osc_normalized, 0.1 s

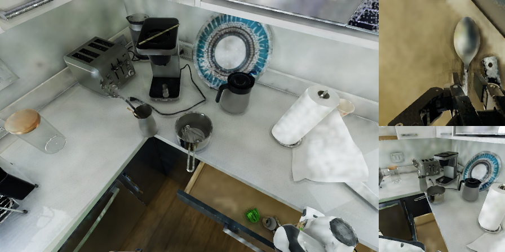R 225 -464 -144, 0 0 -100, -29 96 0, 24. Camera 175 -42 763, 56 3 -83, 4 -100 0

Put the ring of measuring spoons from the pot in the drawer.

[-0.003, -0.002, 0.007, -0.008, 0.002, -0.008, 0.45]
